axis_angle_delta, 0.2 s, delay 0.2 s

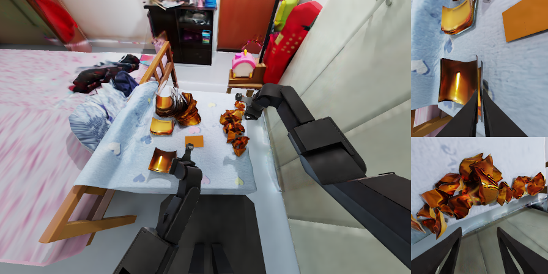R 641 -206 133, 26 7 -96, 89 -41 20, 57. L 404 157 57, 51 50 -70, 1 -81 -58, 8. Base. Camera 219 24 621, 50 -1 -87, 0 -100 1

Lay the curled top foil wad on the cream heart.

right position: 0.0 0.0 0.0; rotation: -0.01 0.73 0.68 0.1; gripper: 5.8
left position: -0.7 -0.3 -1.0; rotation: -0.34 -0.21 0.92 0.8; gripper: 0.2
base: 0.0 0.0 0.0
